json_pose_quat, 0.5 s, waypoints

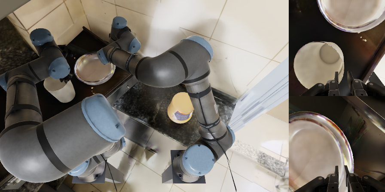R 637 187 279, -1 30 -95, 0 -95 -30, 14. L 405 401 397, 4 15 -99, -26 -95 -16, 22. Camera -109 -37 1134, 49 1 -87, 0 -100 -1
{"right": {"position": [0.637, 0.187, 0.279], "rotation": [0.150, -0.989, 0.001, 0.003], "gripper": 0.014}, "left": {"position": [0.405, 0.401, 0.397], "rotation": [0.080, -0.988, 0.132, -0.011], "gripper": 0.022}}

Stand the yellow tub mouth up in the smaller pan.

{"right": {"position": [0.637, 0.186, 0.286], "rotation": [0.152, -0.988, 0.001, 0.001], "gripper": 0.015}}
